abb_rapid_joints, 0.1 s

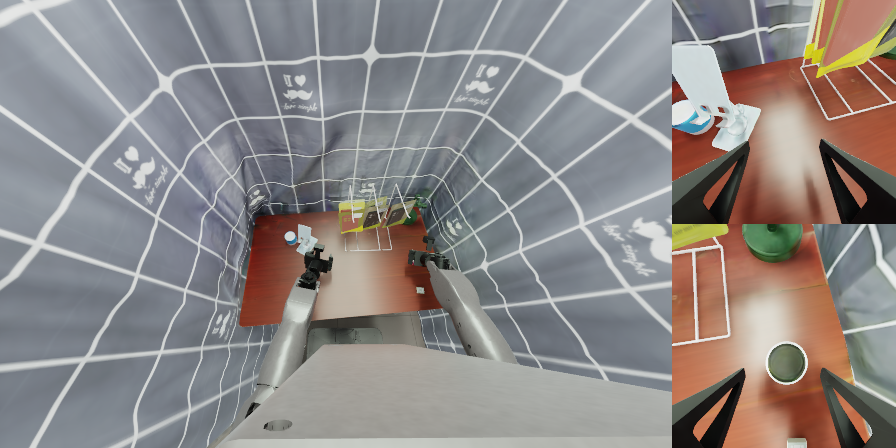R joints 11 -22 6 86 -36 -42 -17, 482 -351 90, 49 -7 -87, -15 -99 0, 89. L joints -16 5 -11 -87 -1 16 3, 491 127 105, 79 -19 -59, -24 -97 -1, 84. Torso joints -65. Base. Camera 161 58 973, 50 0 -87, -1 -100 0
T_ROB_R: MoveAbsJ [11.0,-21.8,6.1,86.5,-36.1,-41.8,-16.7], vmax, fine, tool0;
T_ROB_R: g_MoveTo 88.8;
T_ROB_L: MoveAbsJ [-15.7,4.8,-10.6,-86.7,-0.6,16.3,2.7], vmax, fine, tool0;
T_ROB_L: g_MoveTo 83.8;
Set_torso [-65.0];
Set_base [0.0,0.0,0.0];

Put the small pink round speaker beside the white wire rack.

T_ROB_R: g_MoveTo 89.0;
T_ROB_L: MoveAbsJ [-18.5,1.9,-3.4,-88.0,-7.3,18.2,10.7], vmax, fine, tool0;
T_ROB_L: g_MoveTo 84.1;
